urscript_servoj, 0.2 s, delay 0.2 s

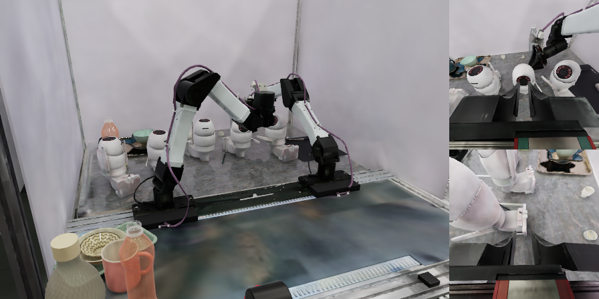R joints 2 147 127 -82 -68 -101, 457 -142 78, -12 93 -36, 99 11 -4, 35. L joints -77 109 66 41 -72 1, 260 -97 214, 100 -9 -2, -9 -99 -6, 18. Camera -951 423 584, 88 -30 -37, -32 -95 0
servoj([0.0388, 2.5736, 2.2094, -1.4334, -1.1950, -1.7710]) # right
rq_move(151) # right
servoj([-1.3400, 1.9044, 1.1482, 0.7087, -1.2520, 0.0214]) # left
rq_move(201) # left

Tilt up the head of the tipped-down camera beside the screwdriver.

servoj([0.0288, 2.5633, 2.1990, -1.4522, -1.2444, -1.7946]) # right
rq_move(148) # right
servoj([-1.3440, 1.8986, 1.1495, 0.7328, -1.2934, 0.0158]) # left
rq_move(202) # left
